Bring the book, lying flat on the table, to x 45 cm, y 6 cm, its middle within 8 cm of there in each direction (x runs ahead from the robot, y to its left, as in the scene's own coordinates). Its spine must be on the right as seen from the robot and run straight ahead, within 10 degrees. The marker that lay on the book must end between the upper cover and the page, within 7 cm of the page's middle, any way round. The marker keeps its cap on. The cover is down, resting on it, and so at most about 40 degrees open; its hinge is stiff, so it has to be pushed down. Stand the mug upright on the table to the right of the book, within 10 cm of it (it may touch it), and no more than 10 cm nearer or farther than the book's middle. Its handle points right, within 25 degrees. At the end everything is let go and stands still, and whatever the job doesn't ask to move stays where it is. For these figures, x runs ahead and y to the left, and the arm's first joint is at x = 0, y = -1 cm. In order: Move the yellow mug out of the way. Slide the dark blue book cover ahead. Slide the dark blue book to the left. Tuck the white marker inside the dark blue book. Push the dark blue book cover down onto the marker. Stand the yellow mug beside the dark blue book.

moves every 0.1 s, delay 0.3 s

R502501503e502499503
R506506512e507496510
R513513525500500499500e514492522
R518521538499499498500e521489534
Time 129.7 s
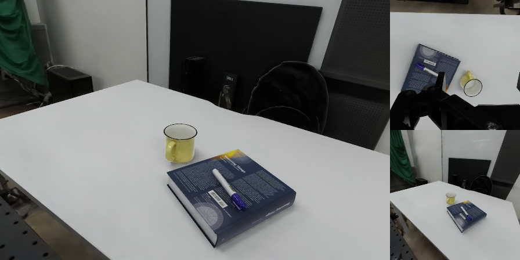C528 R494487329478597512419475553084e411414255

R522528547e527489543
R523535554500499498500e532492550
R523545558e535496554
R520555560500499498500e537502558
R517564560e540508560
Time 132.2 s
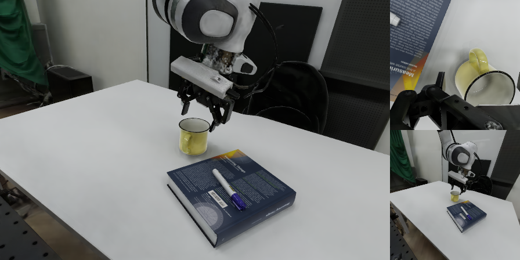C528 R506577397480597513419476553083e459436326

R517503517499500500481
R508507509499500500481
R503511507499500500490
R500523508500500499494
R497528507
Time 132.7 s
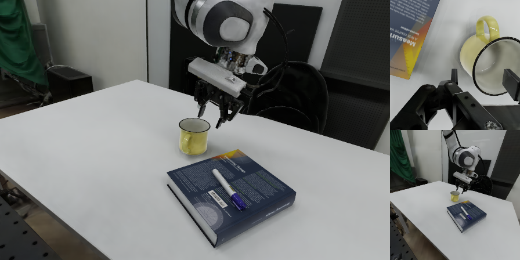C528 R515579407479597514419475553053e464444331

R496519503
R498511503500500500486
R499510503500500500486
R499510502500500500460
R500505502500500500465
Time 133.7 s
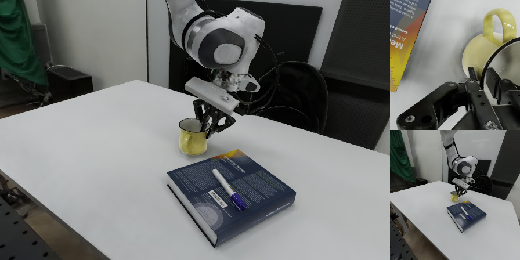C528 R514592410479597513419476553013e466452335

R499485500500500500491
R500479500
R501479500
R501490499
R500498499
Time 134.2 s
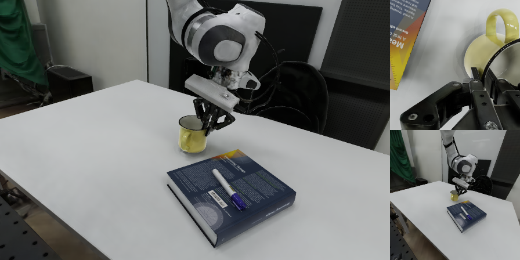C528 R514588410479597514419475553009e466450335

hold
R502498500
R501498500
hold
hold
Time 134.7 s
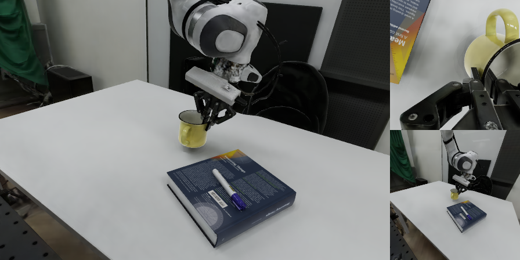C528 R514585410479597513419475553009e465448334

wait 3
R504500509
R507500519
R512501530
R513503533
R511502526
R509507520
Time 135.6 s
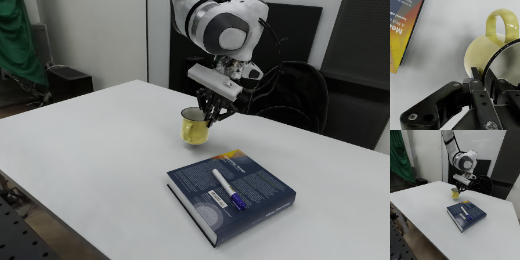C528 R516584415480597513419476553009e465450335

R508511517
R506516513
R503516506
R500510501
R501504502
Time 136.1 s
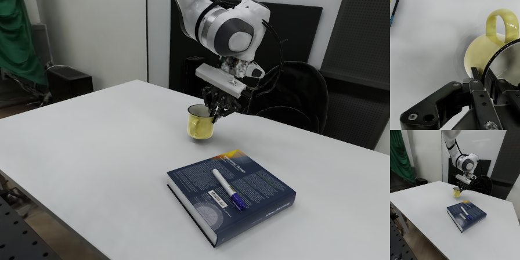C528 R520588426480597513419476553009e467461340

R501502502501500500535
R501502501501500500535
R501502501501500500534
R500502501500500500526
R501495500500500500518
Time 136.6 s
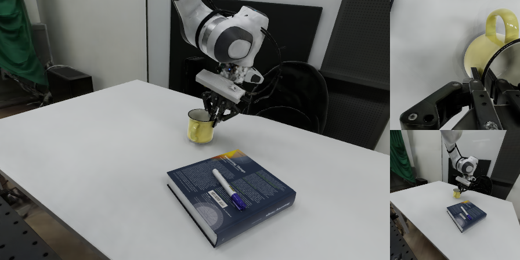C528 R521591427480597513419476553013e468465341

R503487499500500500509
R505472496500500500509
R505464494500500500508
R503463495500500500530
R501466497499500500523
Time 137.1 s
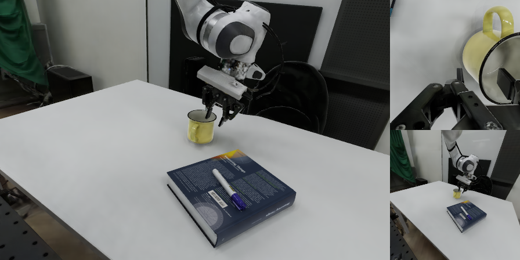C528 R522587427480597513419476553044e468463341

R500477498499500500532
R500484498500500500523
R500496498500500500515
R500501499500500500507
R500502500
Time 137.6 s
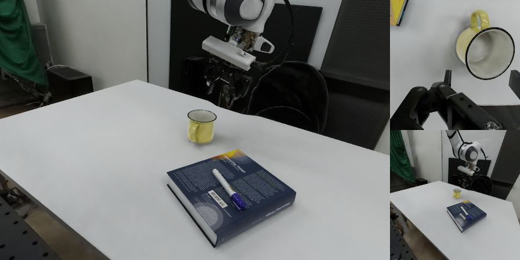C528 R523569426480597513419476553073e465453337

R500502500
R500502500
hold
hold
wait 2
R504510496499502499500
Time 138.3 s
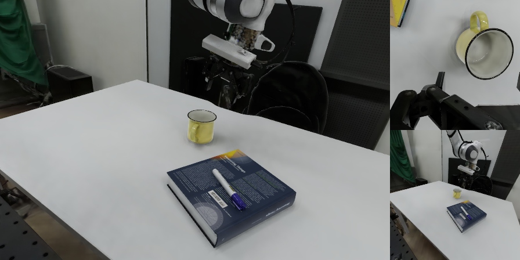C528 R523568426480597513419476553084e465452336

R508520491498504498500
R515525482498506497500
R518520478498507496500
R517512479498506497500
R516505479498506498500
R520501476498507498500
R523500472498507497500
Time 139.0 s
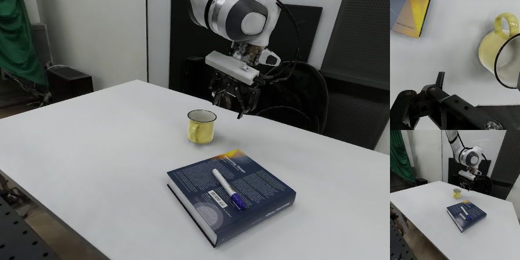C528 R530578418485598512423481561084e467454337

R514500481499504498500
R512500483498504498500
R517499478497505498500
R524499470497506498500
R515499479498504499500
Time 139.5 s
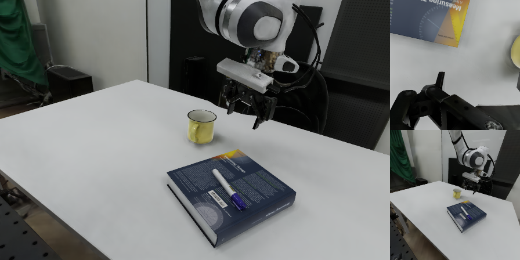C528 R539579407490599510429486569084e468452334

R513502482498504498500
R516504479497506497500
R521505473497507497500
R517512479497505498500
R511516487497505498500
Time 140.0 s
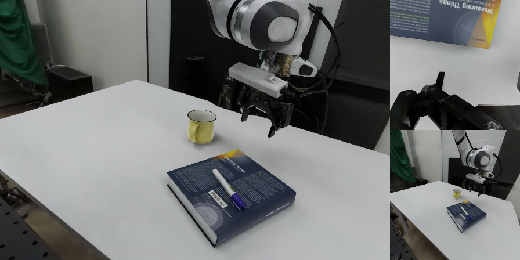C528 R548579395495600506436492576084e470452333

R508518491498504498500
R508512493498503499500
R506506494499503500500
R504506496
R502508497499502499500
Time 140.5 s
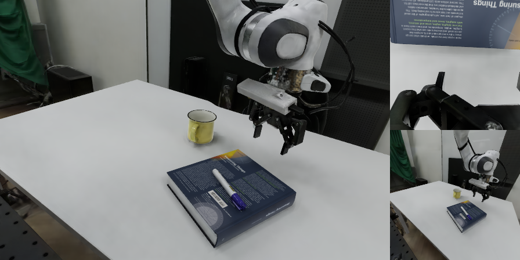C528 R555586386499600502443497582084e472455333

R502508499
R502507499
R503506498499502500500
R503506497
R501505499
